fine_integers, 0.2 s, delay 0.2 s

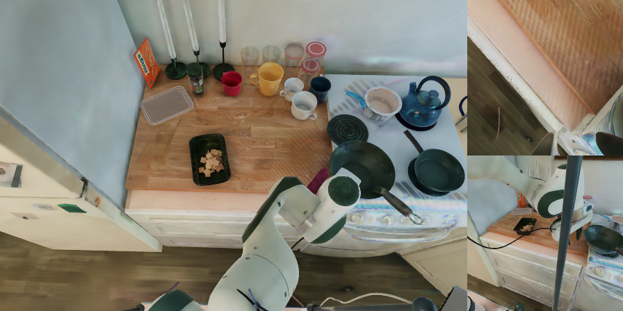R 403 -379 153, 21 -16 -96, 72 -64 26, 47. Camera 107 -83 1108, 45 0 -89, -1 -100 -1
40329,-37940,15254,26448,11927,1847,4716

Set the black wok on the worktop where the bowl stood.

41070,-47054,15210,22986,15875,3542,4762
